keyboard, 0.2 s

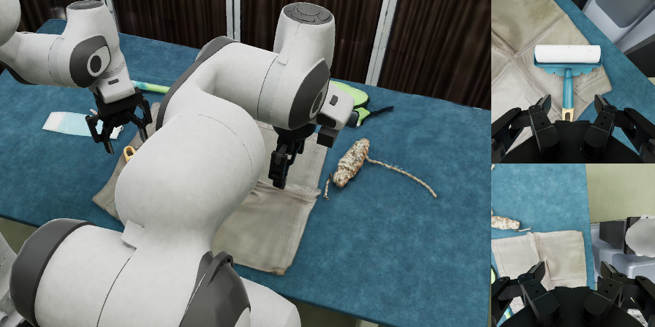R 78 828 648, -3 100 -4, -40 -5 -91, 85. L -267 998 849, 11 97 -23, -88 -1 -47, 68. Camera 1131, 0 78 62, 100 0 0

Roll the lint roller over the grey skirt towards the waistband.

L> d3 f6 e1
